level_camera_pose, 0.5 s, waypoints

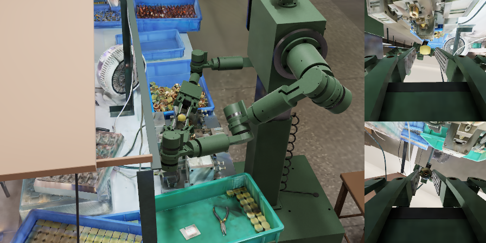R 2 1127 1466, -18 -6 -98, 93 32 -19, 29. L -6 1118 1403, 10 26 96, -99 7 9, 45. Camera 1346, 0 62 78, 100 0 0
R501782617482494402593532481029 L498779601510526596401507509045

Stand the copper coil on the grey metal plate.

R501782617482494402593532481018 L499781606511526596401507509046
